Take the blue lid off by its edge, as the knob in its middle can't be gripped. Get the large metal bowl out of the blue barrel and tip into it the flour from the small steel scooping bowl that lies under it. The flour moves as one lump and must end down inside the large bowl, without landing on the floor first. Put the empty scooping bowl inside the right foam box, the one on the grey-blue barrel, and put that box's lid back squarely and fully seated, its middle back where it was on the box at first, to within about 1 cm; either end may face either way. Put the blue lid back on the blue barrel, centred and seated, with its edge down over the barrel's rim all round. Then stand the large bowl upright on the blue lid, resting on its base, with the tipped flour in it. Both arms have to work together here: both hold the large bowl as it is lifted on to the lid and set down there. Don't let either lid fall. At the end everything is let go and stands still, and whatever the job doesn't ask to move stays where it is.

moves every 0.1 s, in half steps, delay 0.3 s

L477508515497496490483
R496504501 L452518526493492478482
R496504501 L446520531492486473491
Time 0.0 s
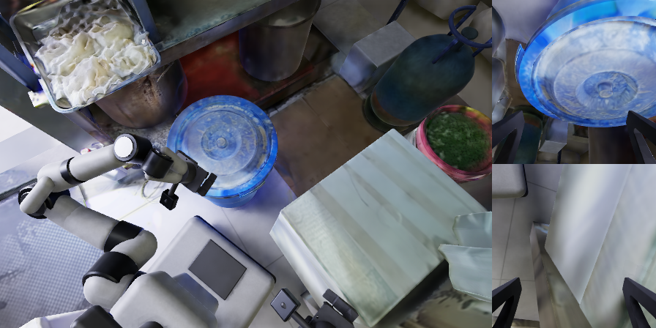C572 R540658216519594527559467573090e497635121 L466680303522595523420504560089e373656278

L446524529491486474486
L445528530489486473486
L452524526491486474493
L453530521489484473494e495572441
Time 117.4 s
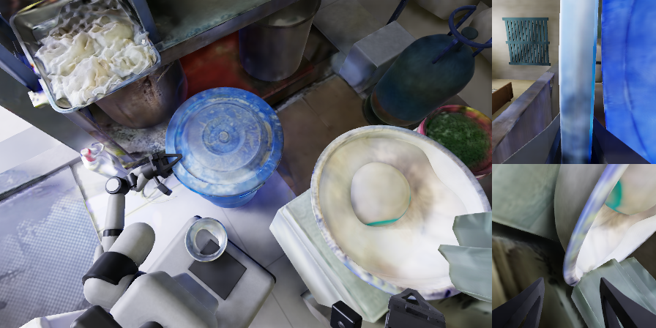C572 R570621225553573544503447585049e503616128 L442710329591493541506600503018e393712232

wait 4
L495512506494500509490
L491522514492500519490
L486532518489500526490
L482536516487500525490
L486526508491500514490
L492518503496500508490e500500503
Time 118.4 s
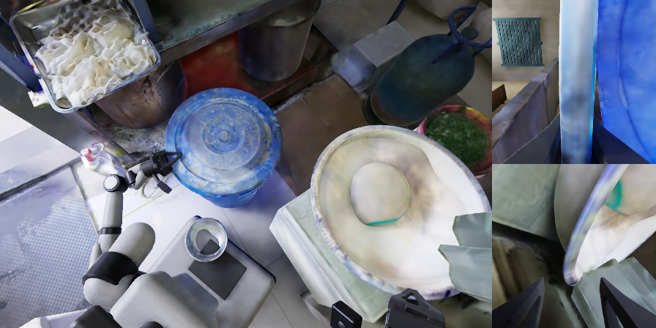C572 R570621225553573544503447585049e503616128 L442712332591503541497600500018e391711234

L484522495496498505490
L474520489496498505490
L477522490496498505514
L484522495495498504514
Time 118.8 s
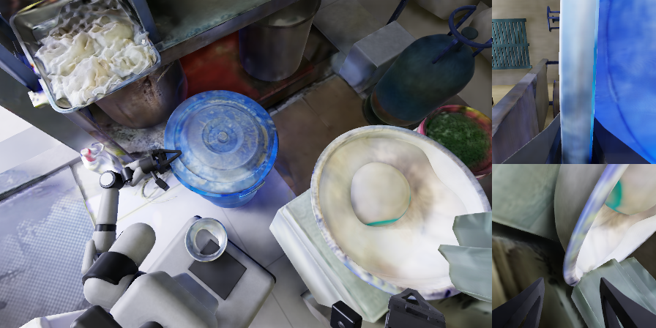C572 R570621225553573544503447585049e503616128 L440712333591508540492600498018e388709235

L489522499495498504512
L492520496495498504500
L492518496
L492520496495500504500
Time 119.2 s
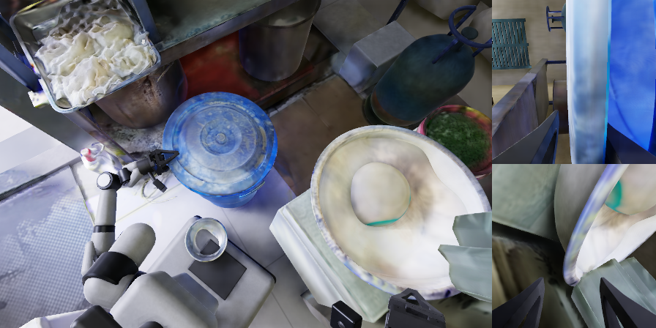C572 R570621225553573544503447585049e503616128 L439712332591508540492600498030e388709235

L494516499
L497504500498500504510
L502490499500500503510
L507488500496500511511
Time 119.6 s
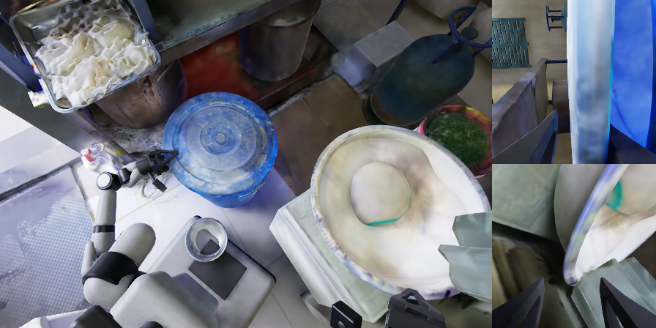C572 R570621225553573544503447585049e503616128 L438713332591508540492600497030e388709234

L517496499492500519506
L523506497489502526500e490494497
L522514496488502527500e494496499
L519510498489500526500
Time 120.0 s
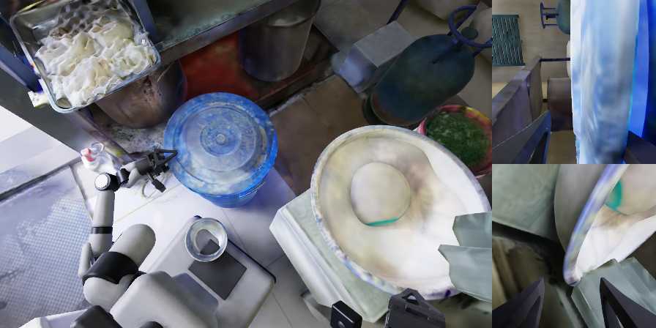C572 R570621225553573544503447585049e503616128 L438712332590516541485599493045e386708233

L522508496489500526500
L506504491492502516500
L489496486496504505500e506504495
L467488483e510506487
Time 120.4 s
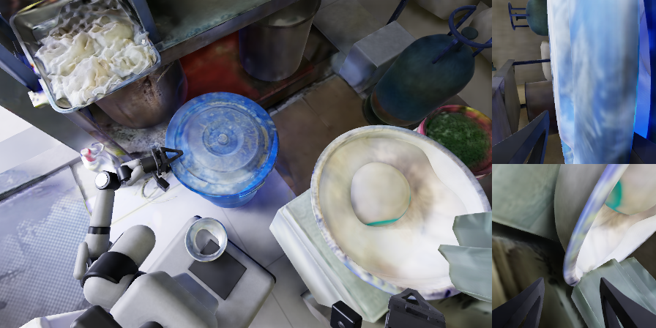C572 R570621225553573544503447585049e503616128 L442715332585536539467593485045e384706233

L457484483
L454480482
L457486477
L467514483e515508486
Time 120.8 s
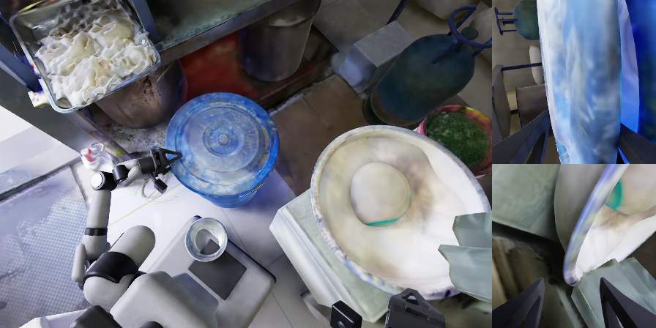C572 R570621225553573544503447585049e503616128 L437711329584538538465593485045e383706231

L479538489e534524494
L490542497
L493534500
L497524500
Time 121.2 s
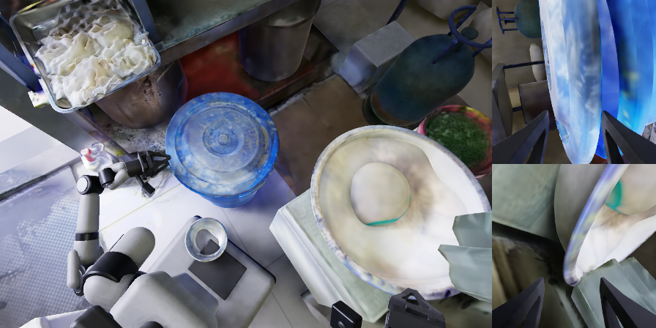C572 R570621225553573544503447585049e503616128 L430713325584539537464592484046e383705229

L497520500
L497522500
L498522501
L500520500
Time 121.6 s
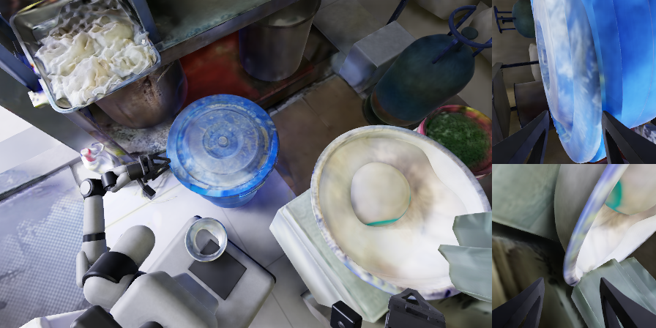C572 R570621225553573544503447585049e503616128 L429718325584538537465592485046e387708229

L500520500
L502520499
L502520499
L500514500
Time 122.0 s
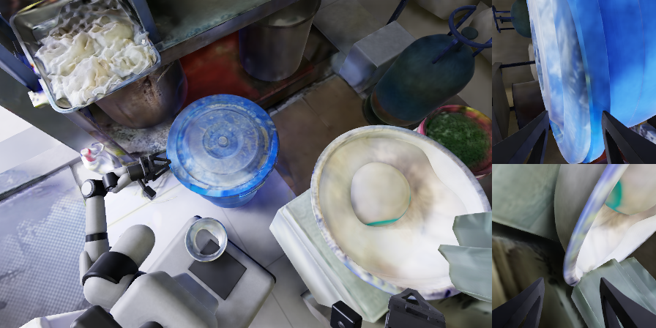C572 R570621225553573544503447585049e503616128 L428721325584538538465592485046e389709229

L500510500
L502508499
L502508499
L502508499
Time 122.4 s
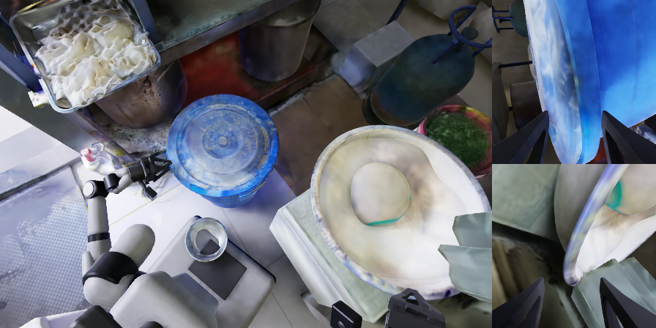C572 R570621225553573544503447585049e503616128 L428722325584538538465592485046e390710229

L503506500
L500504500
hold
hold
hold
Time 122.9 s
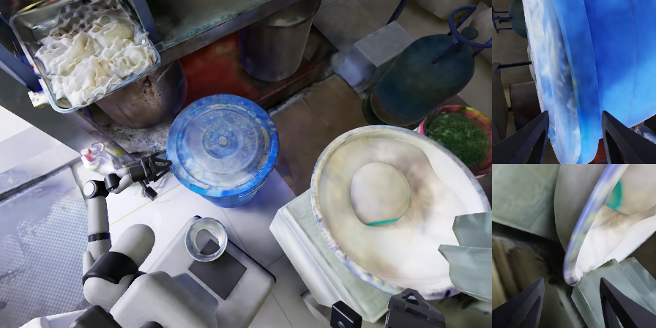C572 R570621225553573544503447585049e503616128 L429723325584539537464592484046e390710230

hold
L503512500
L503522500
L501522502
L498520501
L494522499
L490524497
L488524497e487494493
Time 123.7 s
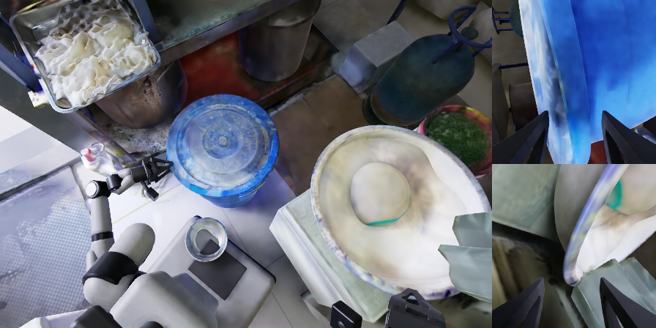C572 R570621225553573544503447585049e503616128 L429725325585537537466593486046e392711231

L485528497498496504500e483492491
L486528495495496506500
L485532494494498509500
L484536495493498508500
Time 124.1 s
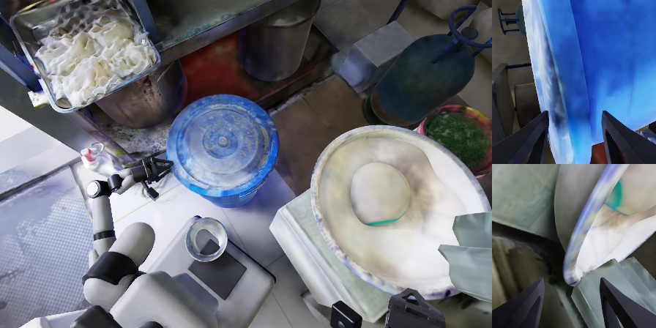C572 R570621225553573544503447585049e503616128 L429725326586533538469594489046e393712232

L484536495493496508500
L484540495492496509500e484492489
L482544493492496509500e481492489
L481544492491496512500
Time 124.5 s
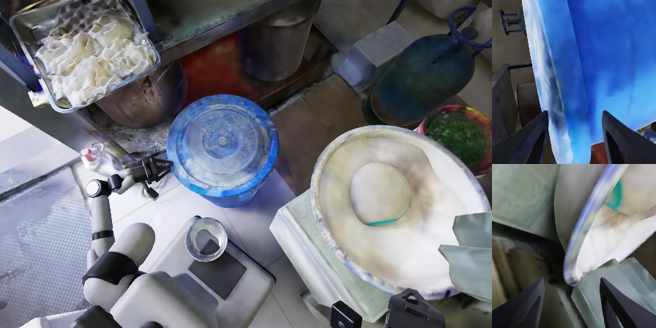C572 R570621225553573544503447585049e503616128 L429726326587533538469594490046e392711231

L482544493491496514500
L482544493490496513500
L482542493490496513500
L481544492490496513500
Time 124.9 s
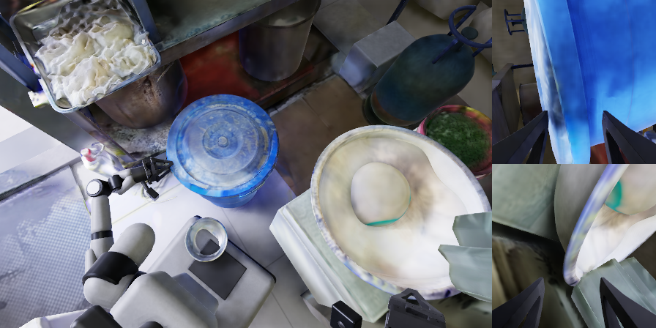C572 R570621225553573544503447585049e503616128 L429726326587531538471595490047e391710231

L481544492490496513500
L481544492491496512500
L482544493491496512500
L482542493490496513500
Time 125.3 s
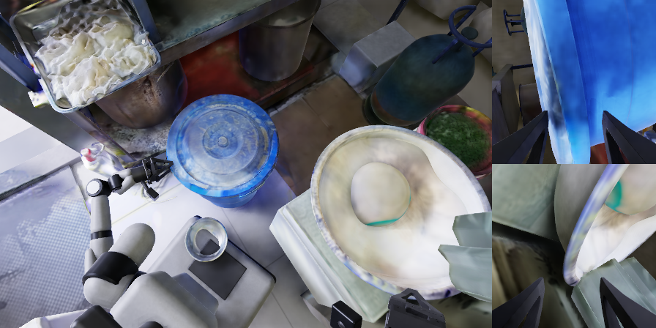C572 R570621225553573544503447585049e503616128 L429726326587531538470595491047e391710231

L482542493490496513500
L482542493490494513500
L478542491490494513500
L473542491490496513500
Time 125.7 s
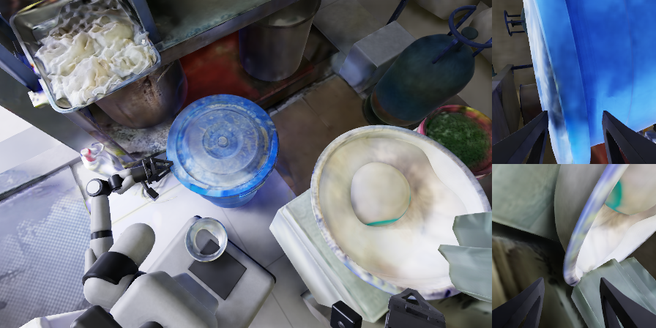C572 R570621225553573544503447585049e503616128 L429726326587531538470595491047e390710231

L470542490490496513500
L466542488489496511500
L467540487490496510500e475486484
L480516490496498505500e476486488
L478518491496498508500
L481514492495498506500
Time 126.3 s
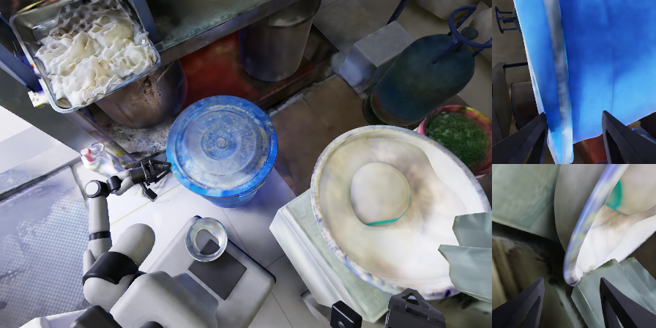C572 R570621225553573544503447585049e503616128 L426729325586534538468594487046e389710231

L484516492496498505500
L487516493496498505500
L490514497496498505500
L490512497496498505500
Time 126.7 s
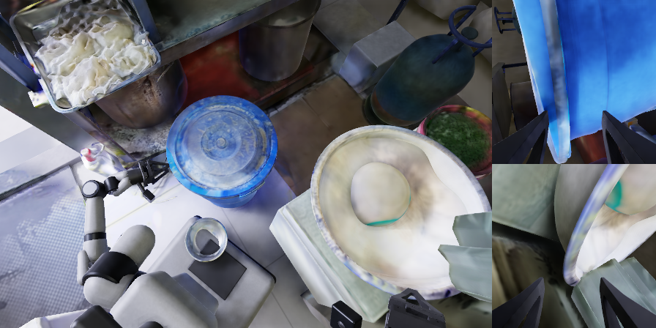C572 R570621225553573544503447585049e503616128 L424729324586535538467594487046e386708230

L492514496
L491514494
L492512496
L492512496
L483492491
L472472486
L477448483500504503500
L492428483503508498500
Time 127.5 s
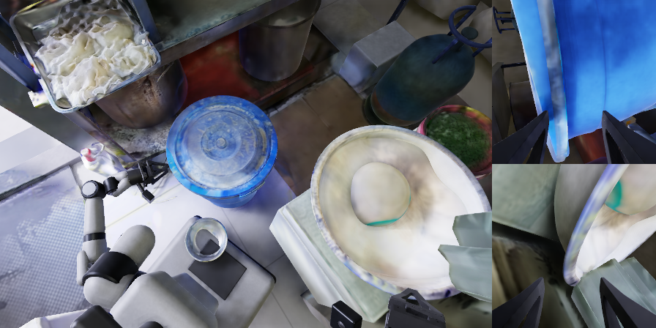C572 R570621225553573544503447585049e503616128 L423730324585537538466593486046e385707229

L498428484503508498500
L525444483506514498500
L555458483508522497500e505506516
L571456484510524493500e511514524
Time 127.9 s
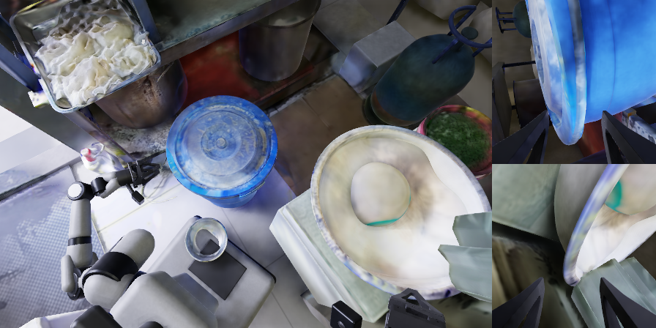C572 R570621225553573544503447585049e503616128 L418718320586536537466593487046e379702227

L546462495510514493500
L544464492508514494500
L559460488508520491500
L572452483511526491500
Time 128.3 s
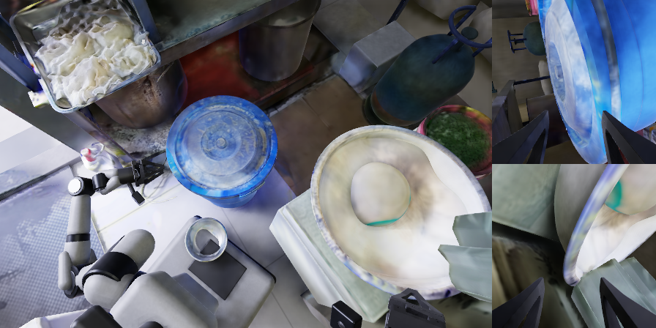C572 R570621225553573544503447585049e503616128 L426712318589535528465593495046e377701228

L548460491508516494500
L546462490508516494505
L559460488508520491505e509508531
L571452484511524491500e510508540
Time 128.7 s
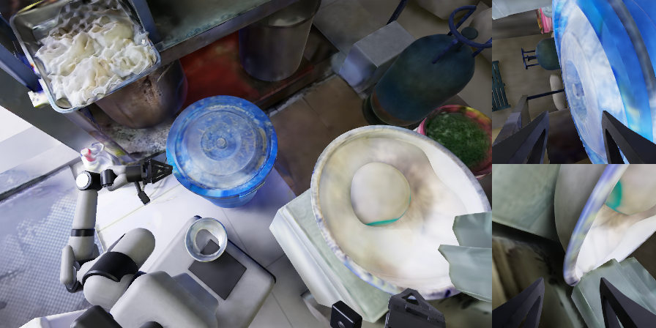C572 R570621225553573544503447585049e503616128 L437706316593531518468595504046e378702233

L547462492511516494500
L543466490508516494500
L556464485508520494500
L569454482511524494500
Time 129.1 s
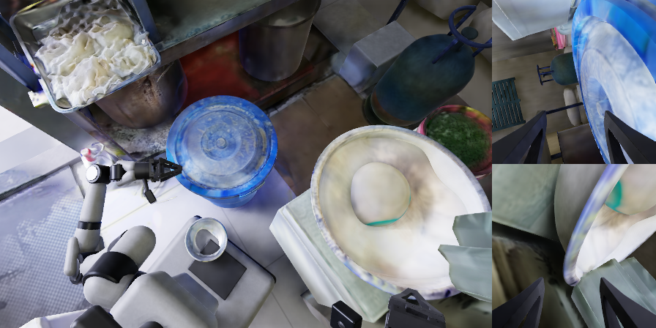C572 R570621225553573544503447585049e503616128 L447700314596526508473596513050e379702238

L547464489509516496500
L542466493509514496500
L554464489509518496500e498486547
L569454485511524494500e501482560
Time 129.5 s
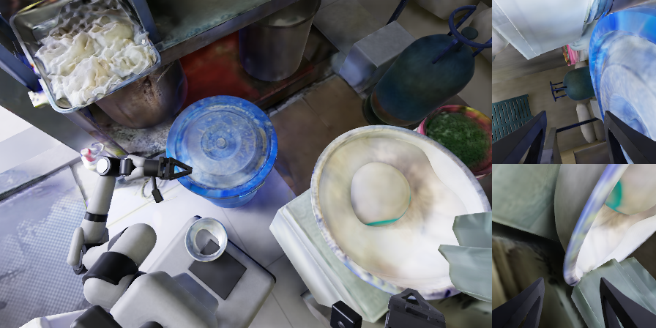C572 R570621225553573544503447585049e503616128 L457694311597522497479596520050e380702245

L544464489509516496500
L541466491509512498505
R500502500500502500500 L550458490510514500505
L563448487514518499500
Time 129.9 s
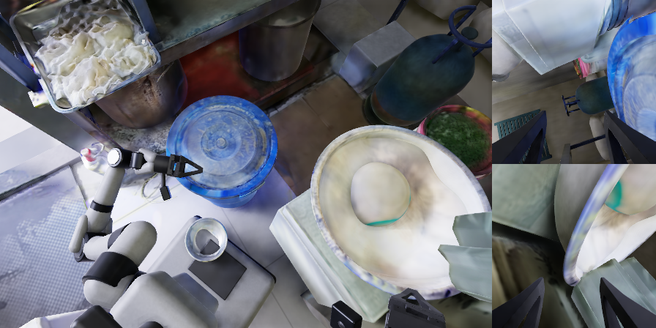C572 R570621225553573544503447585049e503616128 L467688309597520487484595527050e381700253

L540462492512510499500
R500500500498502497500 L538462494511508501500e498474540
R503500500498504497500 L547456492511508504500e496464551
R501500502498504497500 L557442486516512505500
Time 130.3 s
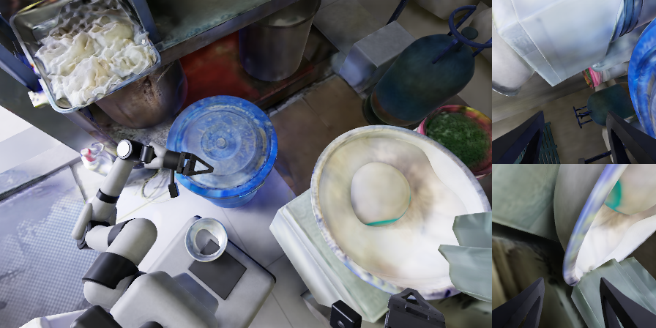C572 R569621226553573544503447584049e503616128 L476681307596520480487593534054e382697262

L536458490512508503500
R501502502498502497500 L535460493511506504500
R503504500498504497500 L544454492512506506500
R503504500498504497500 L556440487518510507500
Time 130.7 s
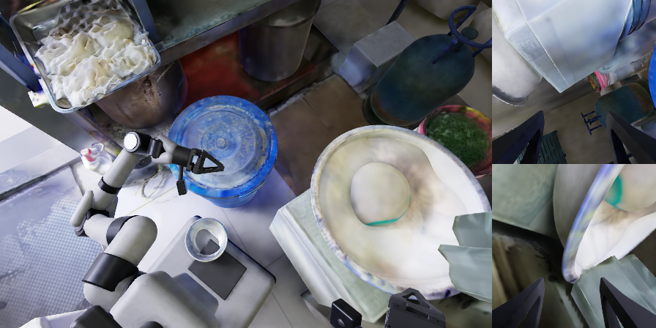C572 R570620226555572543503447585049e503616128 L485673306594525477487590542054e383691271

L534456492512508503500
R503502500498504497505 L532460493511506504500
R503502500498504497505 L542456493512506506500e524460545
R503502500498504497500 L554440491518506507500e534446557
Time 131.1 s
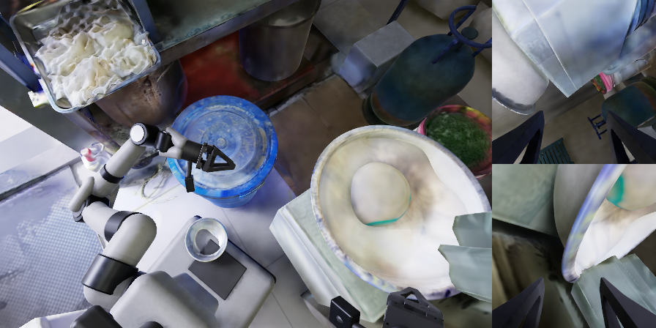C572 R570620226557571541504448585049e503616129 L493665305592530475486586549054e385684281

L533452497512504503500
R503502500498504497500 L534460502511502504500
R502502503496504495500 L546460500510502507500
R502502503496504495500 L555444496516502508500
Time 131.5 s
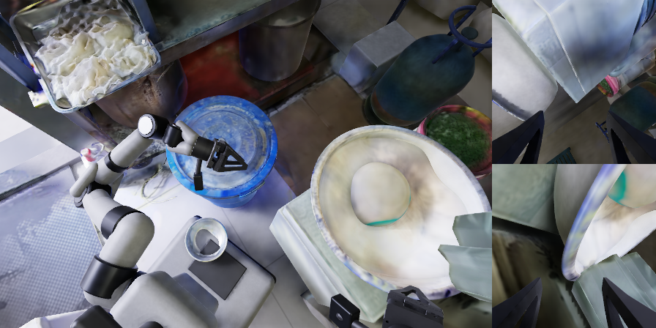C572 R571620226559571539505449586053e503615129 L501657303590535474485581557054e389675289

L533452500512500503500
R502502499499504498500 L538458504509498506500
R503502500498506497500 L553468500506496511500
R504502502496506495500 L563448500510494510500e559454531
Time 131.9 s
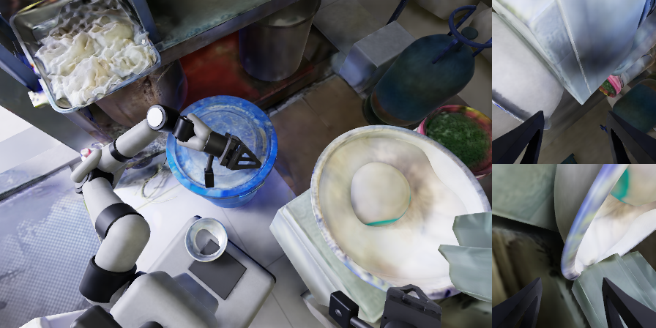C572 R571621226561570537505450586053e504615129 L509650303588542476482576563054e395666296

L537450499510496503500e539474518
L542460498505494504500
R504500499498504497500 L554470499503492510500
R504502499496506495500 L567456499506490511500
